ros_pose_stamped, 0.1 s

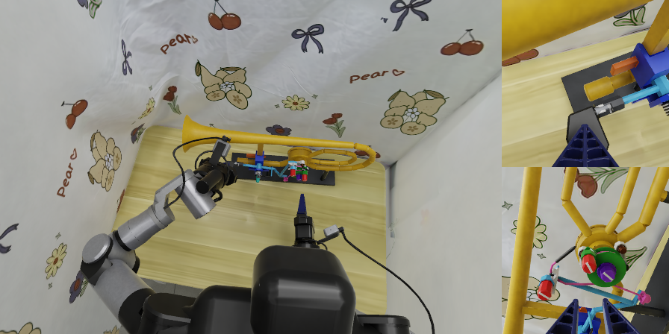R 415 -99 207, 100 -3 -3, -4 -26 -96, 22. L 508 154 221, 68 -25 -69, -34 -94 0, 0. Camera 20 56 1292, 41 2 -91, 7 -100 1
right_pose: {position: {x: 0.4152, y: -0.0989, z: 0.2068}, orientation: {x: -0.566, y: 0.444, z: -0.558, w: 0.414}}
right_gripper: {position: 0.0222}
left_pose: {position: {x: 0.5083, y: 0.1539, z: 0.2215}, orientation: {x: 0.905, y: -0.160, z: 0.387, w: 0.067}}
left_gripper: {position: 0.0000}

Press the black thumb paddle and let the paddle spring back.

right_pose: {position: {x: 0.4152, y: -0.0988, z: 0.2070}, orientation: {x: -0.566, y: 0.444, z: -0.558, w: 0.414}}
right_gripper: {position: 0.0212}
left_pose: {position: {x: 0.5076, y: 0.1543, z: 0.2153}, orientation: {x: 0.906, y: -0.160, z: 0.387, w: 0.068}}
